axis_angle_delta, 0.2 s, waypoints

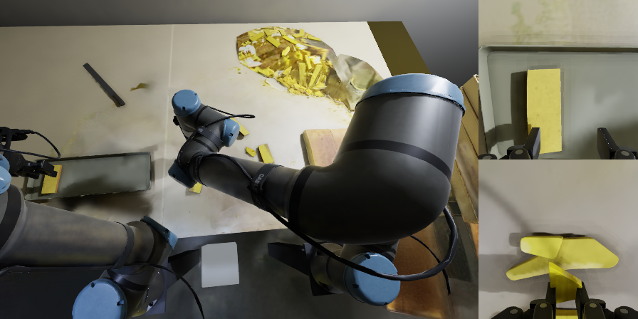R 462 120 20, -1 0 -100, 47 -88 -1, 21. L 380 661 75, -1 0 -100, 3 -100 0, 56. Camera 130 20 765, 36 -7 -93, -8 -100 4

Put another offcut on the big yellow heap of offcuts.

right position: 1.3 -1.0 4.9; rotation: -0.67 -0.74 -0.08 0.4; gripper: 0.0
left position: -0.7 -9.3 0.5; rotation: 0.13 -0.65 0.75 0.9; gripper: 5.5
